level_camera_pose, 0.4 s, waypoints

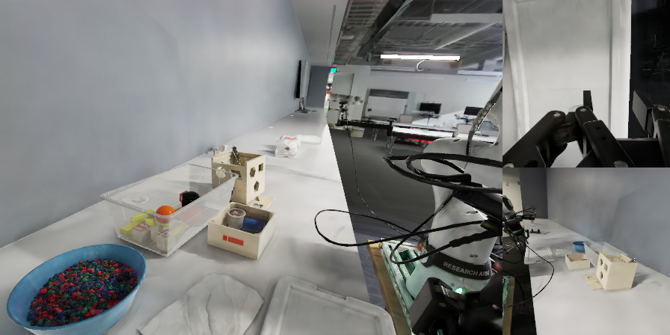R 225 269 196, -27 91 30, 88 36 -31, 45. Camera 362, 2 29 96, 100 -8 0
R556567299473591530588536469045

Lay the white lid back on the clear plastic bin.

R557580297467593515588536470044
